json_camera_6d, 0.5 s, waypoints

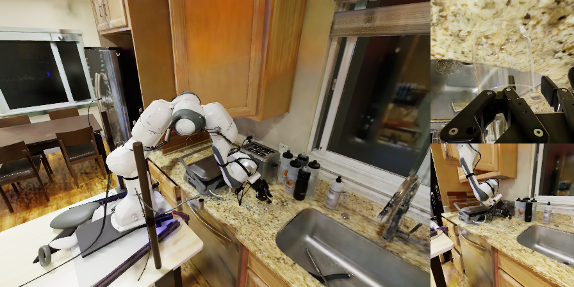R 300 304 1098, 64 74 18, 37 -51 78, 36. Camera 1089, 0 -90 -44
{"arm": {"position": [0.300, 0.304, 1.098], "rotation": [-0.667, 0.435, 0.605, 0.374, -0.507, 0.777], "gripper": 0.036}}

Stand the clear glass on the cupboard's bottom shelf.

{"arm": {"position": [0.306, 0.309, 1.104], "rotation": [-0.663, 0.444, 0.603, 0.369, -0.508, 0.779], "gripper": 0.000}}
